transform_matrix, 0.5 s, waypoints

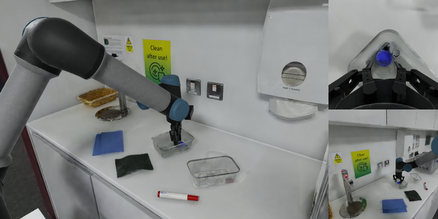R 700 -3 30, 6 -7 -100, -88 -47 -2, 46. Camera 45 -556 573, 66 63 -41, 68 -73 -3
matrix: 0.464 -0.884 0.057 0.700 -0.881 -0.468 -0.073 -0.003 0.092 -0.017 -0.996 0.030; gripper: 0.046

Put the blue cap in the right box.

matrix: 0.466 -0.883 0.056 0.705 -0.880 -0.469 -0.074 -0.013 0.092 -0.015 -0.996 0.025
